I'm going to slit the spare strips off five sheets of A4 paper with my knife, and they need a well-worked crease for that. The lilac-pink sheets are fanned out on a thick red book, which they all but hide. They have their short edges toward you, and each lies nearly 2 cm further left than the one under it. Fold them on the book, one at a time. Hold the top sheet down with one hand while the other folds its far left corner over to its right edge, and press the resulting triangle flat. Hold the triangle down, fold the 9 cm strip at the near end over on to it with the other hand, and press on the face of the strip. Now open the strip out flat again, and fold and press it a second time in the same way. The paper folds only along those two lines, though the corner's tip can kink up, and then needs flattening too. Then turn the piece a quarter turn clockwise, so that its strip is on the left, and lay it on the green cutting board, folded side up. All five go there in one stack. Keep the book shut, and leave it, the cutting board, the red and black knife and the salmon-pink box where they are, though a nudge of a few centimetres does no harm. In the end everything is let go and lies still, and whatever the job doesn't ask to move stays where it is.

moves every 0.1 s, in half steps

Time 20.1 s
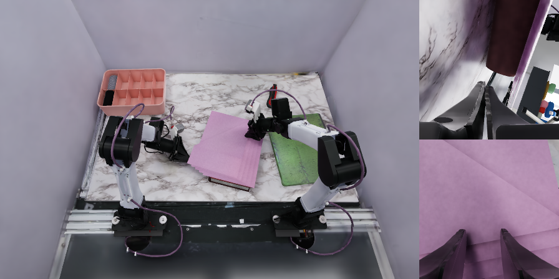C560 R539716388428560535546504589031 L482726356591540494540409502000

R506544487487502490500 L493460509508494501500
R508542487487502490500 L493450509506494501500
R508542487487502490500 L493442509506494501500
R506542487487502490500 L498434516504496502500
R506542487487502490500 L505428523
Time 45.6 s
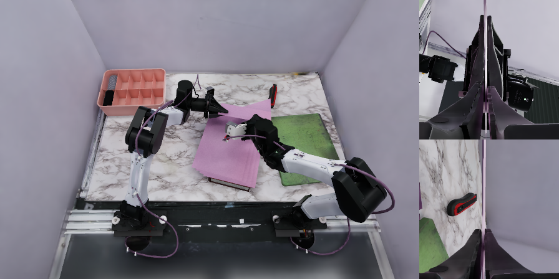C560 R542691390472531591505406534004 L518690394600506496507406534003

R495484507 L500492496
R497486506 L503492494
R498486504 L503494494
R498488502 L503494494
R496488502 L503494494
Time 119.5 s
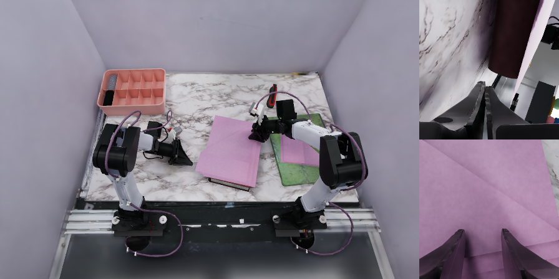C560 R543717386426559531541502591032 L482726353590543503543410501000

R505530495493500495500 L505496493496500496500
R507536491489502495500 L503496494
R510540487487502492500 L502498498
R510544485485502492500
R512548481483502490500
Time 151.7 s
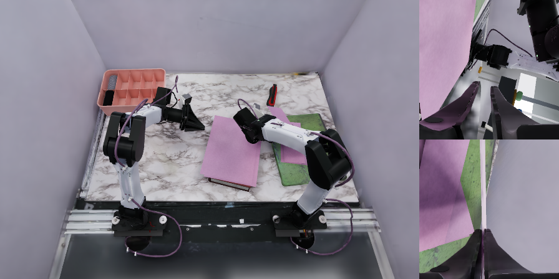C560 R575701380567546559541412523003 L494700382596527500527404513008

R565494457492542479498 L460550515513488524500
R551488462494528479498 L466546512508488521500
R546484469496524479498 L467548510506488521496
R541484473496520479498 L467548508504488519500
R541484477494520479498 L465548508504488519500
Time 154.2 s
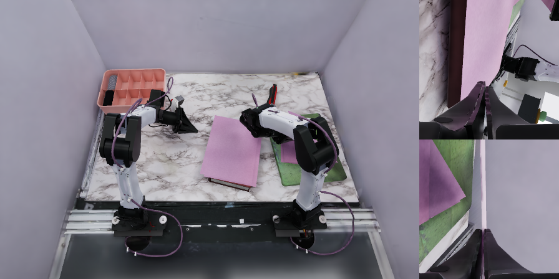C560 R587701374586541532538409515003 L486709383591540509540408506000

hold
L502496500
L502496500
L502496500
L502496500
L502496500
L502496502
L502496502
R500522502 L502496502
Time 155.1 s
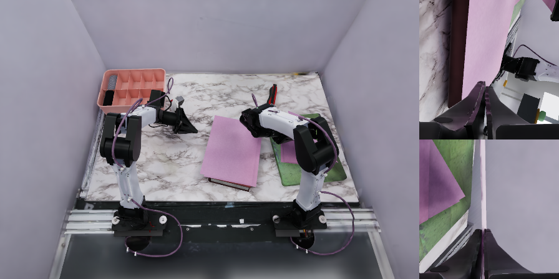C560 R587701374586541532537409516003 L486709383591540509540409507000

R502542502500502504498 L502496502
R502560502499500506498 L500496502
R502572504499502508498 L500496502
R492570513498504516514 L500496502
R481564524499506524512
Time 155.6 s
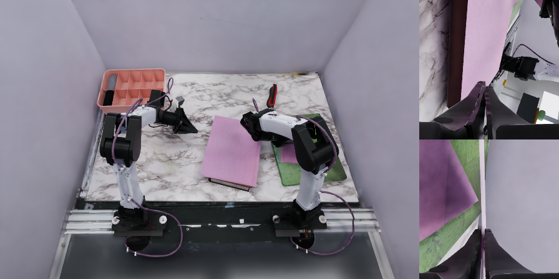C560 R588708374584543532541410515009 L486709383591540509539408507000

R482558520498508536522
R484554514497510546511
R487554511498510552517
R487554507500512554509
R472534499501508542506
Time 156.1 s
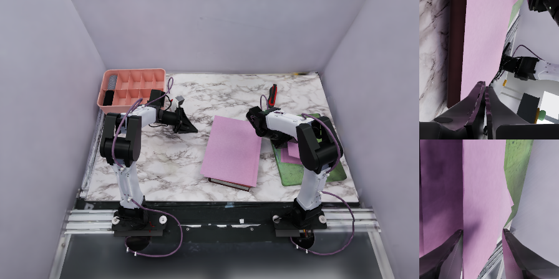C560 R588717375574562525562422512034 L486709383591540509539408506000

R454520495501504528500
R443500489500500516500
R437484489501500510500
R443454489511508511500
R455430489517518512500
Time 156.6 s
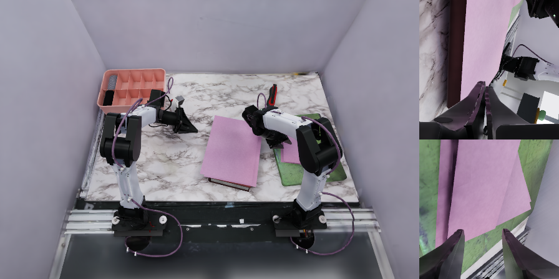C560 R581715374569568526568427511034 L486709383591540509539408506000

R471436487515520512500
R460446477520510522500
R445460467521496531500
R428468461524486539500
R422474461525480545500
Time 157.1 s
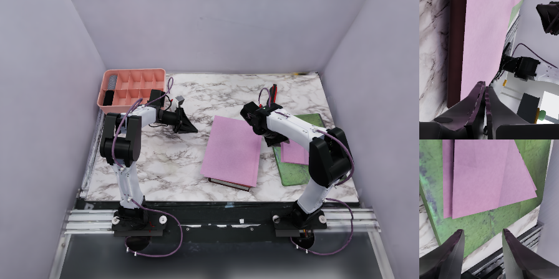C560 R575705369562572532575434502034 L486709383591540509539408506000

R419482468527480547505
R417488472526480549505
R414490476524478549500
R410490477526478549500
R408492479526478551500
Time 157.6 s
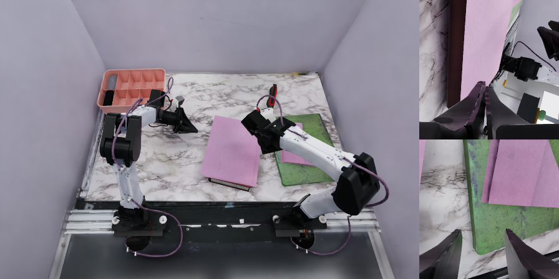C560 R563700361534577554590456506038 L486709383591540509539408506000

R406494479526478551500
R406496481526478551500
R404498481528478554500
R402500480528478554500
R400498480528478556500
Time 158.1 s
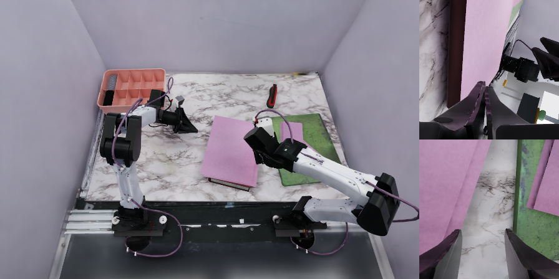C560 R551700354505572569596478516038 L486709383591540509539408506000

R397496482528478556500 L510516497502498500500
R395496484527476558500 L521532492
R395494482529476558500 L530548487500496500500
R393492481529476560500 L535564480496494502500
R391486481529476560500 L526576487496494504500
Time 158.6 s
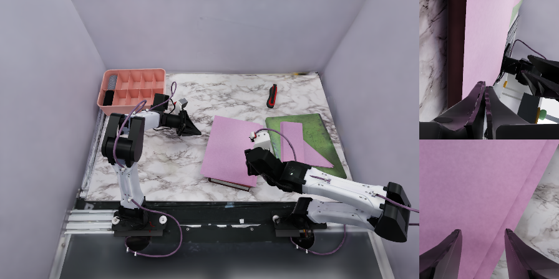C560 R539704348476559577595499530038 L491712382592537509537407505000

R395480484529478560500 L514584498497492506500
R416472492524486549500 L504572502499492506500
R437480503514492532500 L502566500499494506500
R454488511508498517500 L502554498501494506500
R465504510501500506500 L502552496501496506500
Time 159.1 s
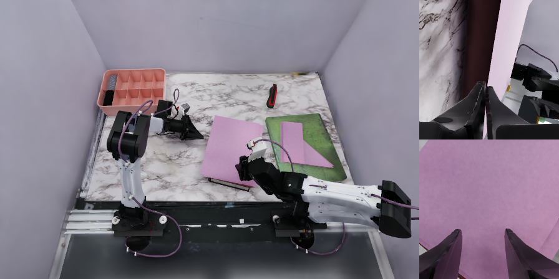C560 R530705346461547579592511538038 L492720382592537510537407505000

R473516507498500500500 L503554492497496508500
R475510503 L501548492495496507500
R475502503500498504500 L499540492495496507500
R475502505500498504500 L497534492497496508500
R475506505500498502500 L497530490497496508500
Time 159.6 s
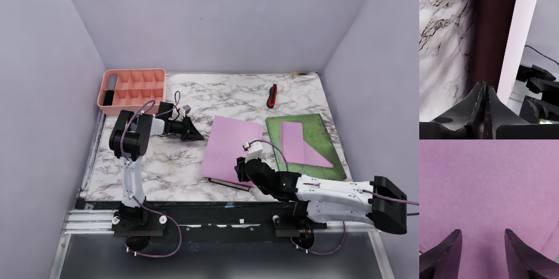C560 R530710346464551578592507538038 L493723383592537511537407504000

R475508505500498500500 L497530490495496507500
R475508505500500502500 L497530490495496507500
R473500505 L497526490495496505500
R473492505501500506500 L497520494498496504500
R473486505503498508500 L498510498
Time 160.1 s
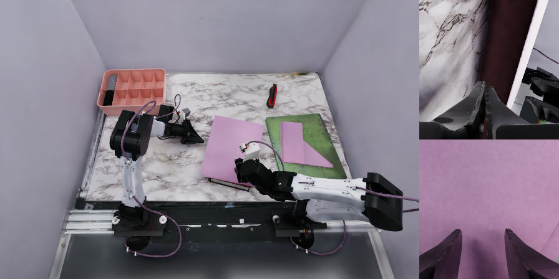C560 R530713346467554577593503537038 L493727381591540511539408507000

R473484505503498510500
R473484505503498510500 L502498504
R473484505503498510500
R475486503503498508500
R480486502501498508500
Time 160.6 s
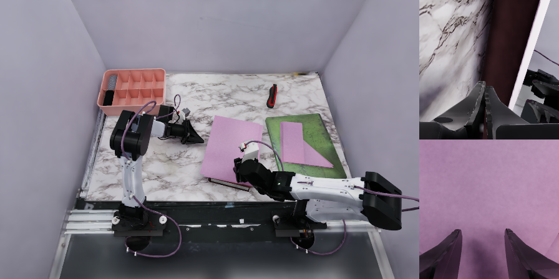C560 R528713346466553578592504538038 L493727381591540512539408507000

R484486502501498506500
R490488503
R494494499
hold
R502504498
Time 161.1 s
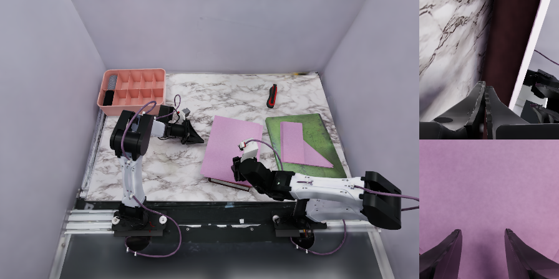C560 R526711347464551578592507538038 L493727381591540512539408507000

R502504498
R502504498
R502504498
R502504498
R502504498
R502504498
R502504498
R502504498
R502504498
R502504498
R502502498
R502502498
R504520500497502492500 L527500493
R502536500494500485500 L554504488
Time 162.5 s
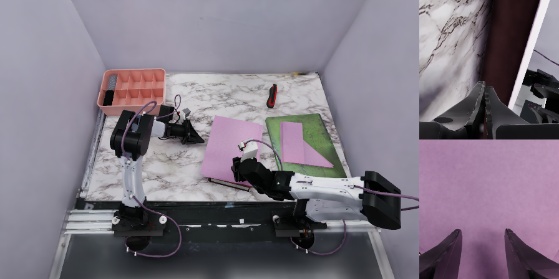C560 R526711346464552578592507538038 L493727381591540512539408507000

R502544502492500481500 L552502490
R500540502494500483500 L531506494
R513540491490498481500 L502502504500494504500
R528548481486496478500 L487500511500490504500
R531546479486496478500 L487502509500492504500
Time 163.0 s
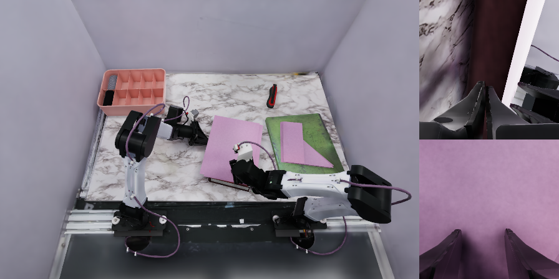C560 R527718346470558575592499538038 L502726378592538508538408505000

R531546479486496480500 L487490509500492504500
R530544481488498480500 L487480509500492504500
R532544482488498480500 L487466509500492504500
R532544482488498480500 L487450509502494504500
R530544481488498480500 L495434507506494503500
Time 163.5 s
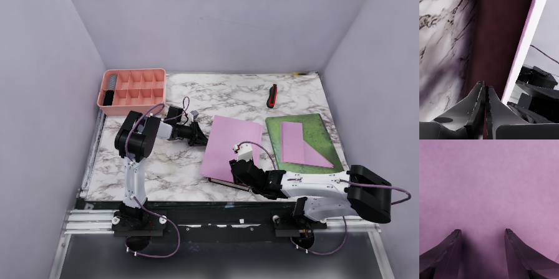C560 R527719346470558575592499538038 L501726377592540507539408509000

R530544481488496480500 L505422509508494503500
R530544481488496480500 L518418502510494501500
R530544481488496480500 L527420493508494501500
R532544482488498480500 L539426480508496501500
R533544480488496480500 L548434467506496501500
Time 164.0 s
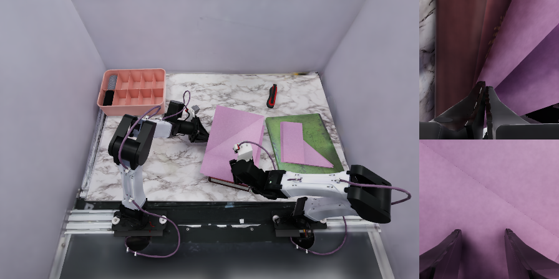C560 R527718346470558576593499538038 L503716377591540510539409508000

R531544479486496480500 L551454458
R531544479486496480500 L551476456
R530544481488496480500 L546490465504494500500
R532542482488498480500 L543496477506492501500
R532542482488498480500 L546492499509486513500
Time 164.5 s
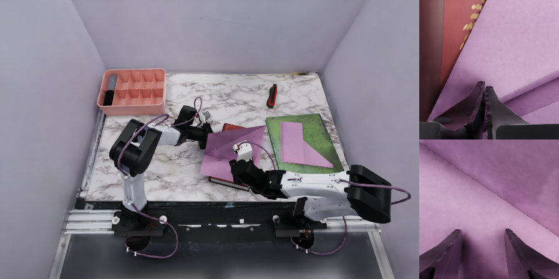C560 R527719346470559575592499538038 L515714367591542506541409510000

R532542482488498480500 L552488518509480527500
R532542484488498480500 L559486531508474539500
R532542482488498480500 L559482543507472545500
R532542482488498480500 L551490542502470551500
R532542482488498480500 L542506539497468556500
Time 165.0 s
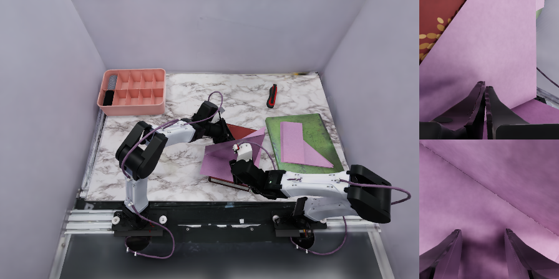C560 R527719346470559575592499538038 L530710370580558514557418509000

R532542482488498480500 L517540530492472549500
R532542482488498480500 L494570517487478541500
R532542482488498480500 L473580509486484531500
R532542482488498480500 L472568513489486523500
R532542484488498480500 L467564506491490525500
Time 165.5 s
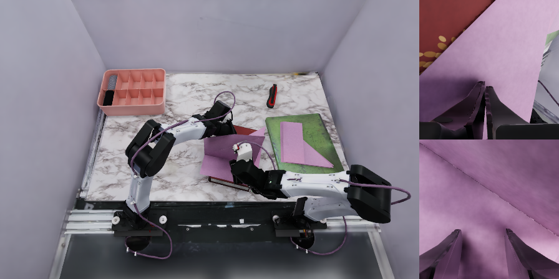C560 R527719346470559575592499538038 L534715370571569515567428516000

R532542482488498480500 L459574503491490529500
R532542482488498480500 L452584498488490533500
R532542482488498480500 L452584498490490533500
R532542482488498480500 L446592494488490535500
R532542482488498480500 L443598491488490537500
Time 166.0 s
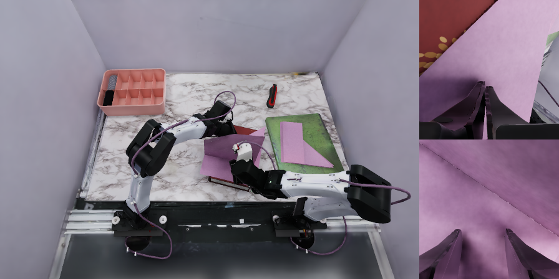C560 R527719346470559575592499538038 L534715370570570515567428517000

R532542482488498480500 L441604489485490539500
R532542482488498480500 L437608489485490541500
R532542482488498480500 L435614486485488543500
R532542484488498480500 L433618486485488545500
R532542484488498480500 L429622484483488546500
R532542482488498480500 L429624484483488546500
R532542482488498480500 L429624484483488546500
R532542482488498480500 L429624484484490547500
R532542484488498480500 L429622484484490547500
R532542484488498480500 L429622484484490547500
R532542482488498480500 L429622484484490547500
R532542482488498480500 L429622484484490547500
R532542482488498480500 L429622484484490547500
R532542482488498480500 L429622484484490547500
R532542482488498480500 L441602487487492539500
R532542484488498480500 L453580488490494531500
R532542482488498480500 L465558492491494523500
R532542482488498480500 L476538495494496515500
R532542484488498480500 L486518496497498510500
R532542484488498480500 L498498500500500502500
R532542482488498480500 L485492508500500500500
R532542482488498480500 L472484517502500496500
R532542484488498480500 L461478522505502493500
R532542484488498480500 L453472525507504489500
R532542482488498480500 L449468524510504487500
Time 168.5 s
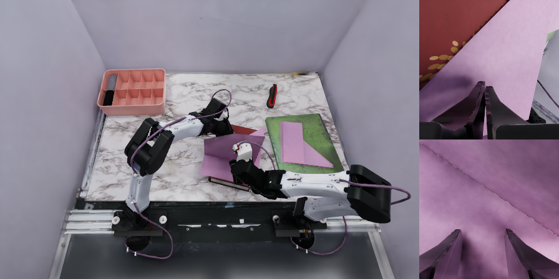C560 R527719346470559575592499538038 L530715373572568513566427519000

R532542482488498480500 L451460522512506485500
R532542482488498480500 L453450521514508482500
R532542482488498480500 L455442521519508478500
R532542482488498480500 L455442519519508478500
R532542484488498480500 L460448515519508478500
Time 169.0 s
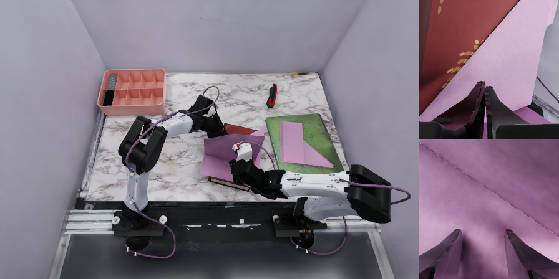C560 R527719346470559575592499538038 L522713376577562512560422519000

R532542484488498480500 L468452512518508482500
R532542482488498480500 L477458507516506486500
R532542482488498480500 L481458506516506488500
R532542482488498480500 L479458506516504488500
R532542482488498480500 L475458509516504488500
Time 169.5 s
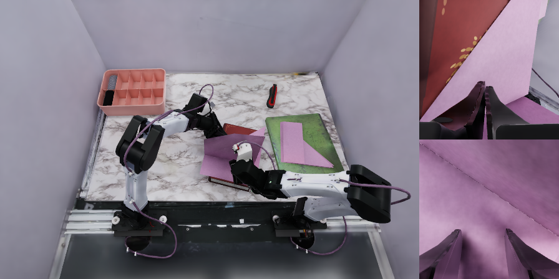C560 R527719346470559575592499538038 L519712377581558510556419516000

R532542482488498480500 L473460511516502488500
R532542484488498480500 L473458511516502488500
R532542484488498480500 L479462508515502490500
R532542482488498480500 L485462504515502492500
R532542482490498481500 L490462503515502492500
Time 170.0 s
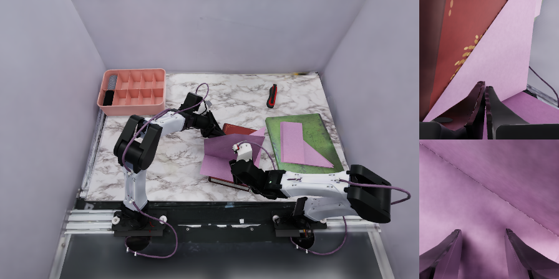C560 R527719346470559575592499538038 L516711379583555511553417516000

R532542482488498480500 L490464501515502494500
R532542484488498480500 L490466501515502494500
R532542484488498480500 L490466503515502496500
R532542482488498480500 L491468505513500495500
R532542482488498480500 L495478505508500497500
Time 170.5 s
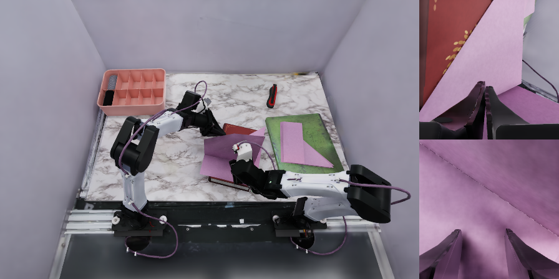C560 R527719346470559575592499538038 L515706379585552513551414511000

R532542482488498480500 L498494502
R532542484488498480500 L498508498
R532542484488498480500 L498512498
R532542482488498480500 L500510498
R532542482488498480500 L500508500
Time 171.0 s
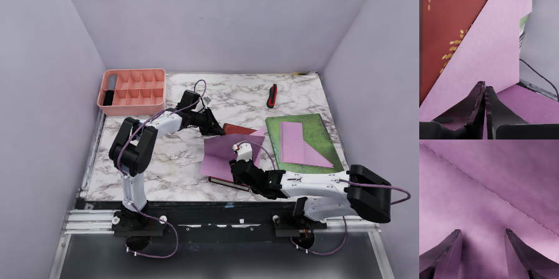C560 R527719346470559575592499538038 L515706379585551514550414509000

R532542482488498480500 L500506500
R532542484488498480500 L500506500
R532542484488498480500 L500506500
R532542482488498480500 L500506500
R532542482488498480500 L500506500
R532542482488498480500 L500506500
R532542484488498480500 L500506500
R532542484488498480500 L500506500
R532542482488498480500 L500506500
R532542482488498480500 L500506500
R532542484490498481500 L500506500
R532542484488498480500 L500506500
R532542482488498480500 L500504500
R532542482488498480500
R532542484488498480500
R532542482488498480500
R532542482488498480500
R532542482488498480500 L471502505
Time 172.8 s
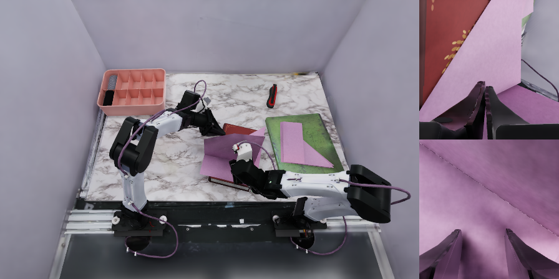C560 R527719346470559575592499538038 L515706379585552513551414510000

R532542482488498480500 L441504509500498500500
R532542482488498480500 L445502510
R532542482488498480500 L431504506
R532542484488498480500 L432498498504504498500
R532542484488498480500 L449494490504506498500
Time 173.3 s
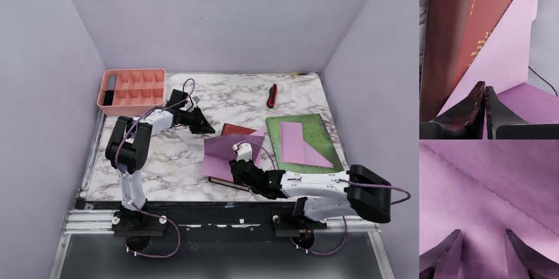C560 R527719346470559575592499538038 L504708383584553516551415514000

R532542482488498480500 L436494493504504498500
R532542482488498480500 L430488492506504497500
R532542482488498480500 L447484490508506497500
R532542484488498480500 L443484469508500497500
R532542482488498480500 L448480444509498495500
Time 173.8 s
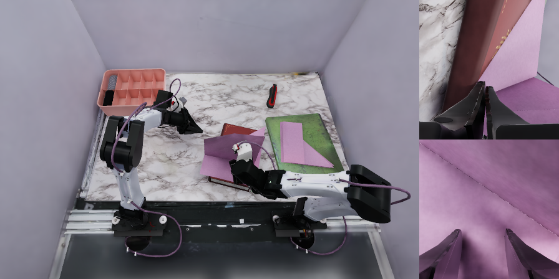C560 R527719346470559575592499538038 L490712383583554517551416519000

R532542482490498481500 L460476443509500495500
R532542484488498480500 L471466440515496494500
R532542484488498480500 L481466439519492494500
R532542482488498480500 L486474428515492494500
R532542482488498480500 L486472430515488494500
